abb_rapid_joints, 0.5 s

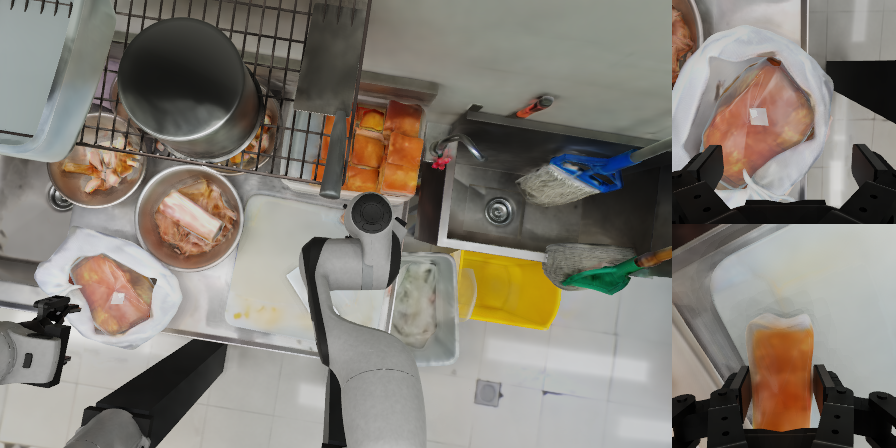R joints 4 32 4 -108 -3 140 80, 629 -226 80, 0 0 -100, -90 43 0, 42. L joints -1 -40 0 -154 -1 111 44, 323 297 309, -4 -1 -100, -100 0 4, 85. Camera 562 -169 1118, 6 0 -100, 16 -99 1
T_ROB_R: MoveAbsJ [3.5,31.6,3.9,-108.3,-3.4,139.9,79.7], vmax, fine, tool0;
T_ROB_R: g_MoveTo 41.6;
T_ROB_L: MoveAbsJ [-0.8,-40.1,0.1,-153.6,-1.0,111.4,44.5], vmax, fine, tool0;
T_ROB_L: g_MoveTo 84.9;

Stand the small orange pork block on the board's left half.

T_ROB_R: MoveAbsJ [3.7,25.2,4.5,-113.3,-3.2,139.8,80.9], vmax, fine, tool0;
T_ROB_R: g_MoveTo 41.8;
